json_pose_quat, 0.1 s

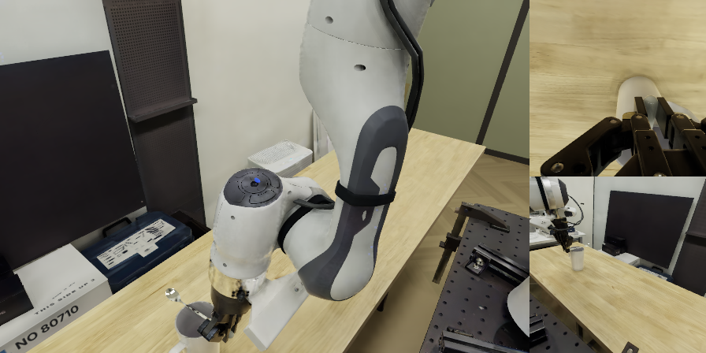R 457 267 143, 19 0 -98, 1 100 0, 13. Camera 174 546 707, 50 -69 -52, -81 -58 0
{"arm": {"position": [0.457, 0.267, 0.143], "rotation": [0.096, 0.003, 0.995, 0.001], "gripper": 0.013}}

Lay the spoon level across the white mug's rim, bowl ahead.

{"arm": {"position": [0.465, 0.273, 0.137], "rotation": [0.103, -0.002, 0.995, -0.002], "gripper": 0.000}}
